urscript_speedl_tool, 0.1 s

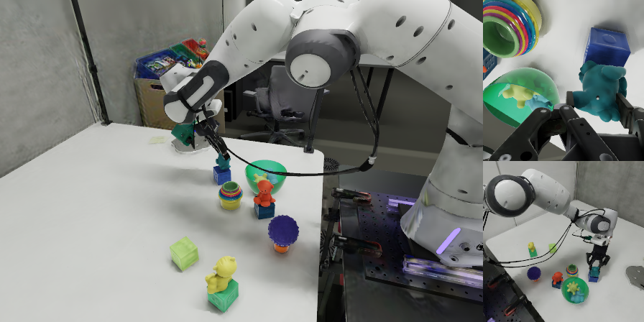R -65 519 845, 44 89 7, -48 17 86, 50. Camera 640, 0 54 84, 100 0 0

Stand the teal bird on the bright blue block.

speedl(in_tool([-0.003, 0.003, -0.001, 0.00, 0.00, 0.00]), a=5)
rq_move(224)
